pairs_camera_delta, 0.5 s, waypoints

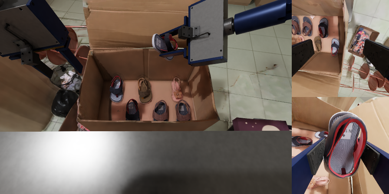R 61 -164 441, -74 -1 67, 0 -100 -1, 54. L -230 -76 387, 17 46 87, -98 13 13, 85. Base. Head 0 63. Camera 628, 0 -45 -89

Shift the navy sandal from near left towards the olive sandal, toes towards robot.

R: position x=+0 y=+0 z=+0 rotation rx=+0.0 ry=+0.0 rz=-0.1 grip=-41 | L: position x=-44 y=-21 z=-26 rotation rx=+0.5 ry=-0.1 rz=-0.3 grip=+1 | base forward=+0 left=+0 turn_left=+0.1
